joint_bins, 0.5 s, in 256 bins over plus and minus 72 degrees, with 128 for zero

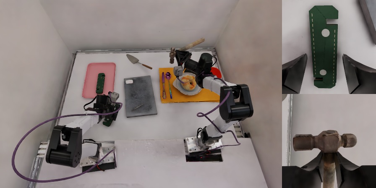R joints -1 94 51 38 -47 -90, 476 -205 272, 68 73 -6, 9 0 100, 20. L joints -16 75 27 -9 6 11, 248 225 31, 47 -24 -85, -47 -88 -1, 70. Camera -148 63 954, 49 -4 -87, -11 -99 -2

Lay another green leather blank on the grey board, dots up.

128 128 128 128 128 128 0 127 128 128 128 128 128 163
